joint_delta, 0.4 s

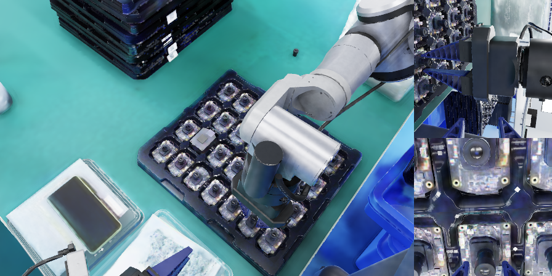R joints -61 -28 73 -110 -54 87 94, 235 -1 33, 0 1 -100, -100 5 1, 26. L joints -63 84 -104 -95 10 -60 -37, 265 160 180, 1 -95 -31, 0 -31 95, 27. Camera 170 218 701, 34 -39 -86, -76 -66 0

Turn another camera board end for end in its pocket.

R454487445488435541488501 L500500500500500500500501
